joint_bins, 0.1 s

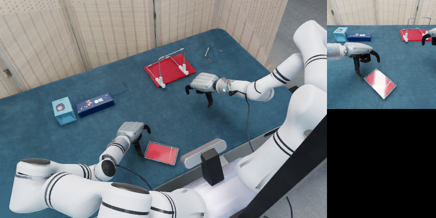R joints 46 -69 8 -106 -37 48 -52, 412 -225 95, -12 28 -95, 92 39 0, 98, tips -23 72 133, -35 158 136, -34 87 88, -48 86 75, -63 84 62. L joints -48 -89 -10 -89 58 34 8, 346 57 43, -40 -44 -80, 77 -64 -3, 99, tips 13 75 133, 27 165 136, 35 91 91, 42 91 65, 60 93 55. Camera -133 231 940, 53 -28 -80, -46 -89 1

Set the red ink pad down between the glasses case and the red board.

128 128 128 128 128 128 128 254 128 128 128 128 128 128 128 128 128 128 128 128 128 128 128 131 126 127 131 137 126 121 252 128 128 128 128 128 128 128 128 128 128 128 128 128 128 128
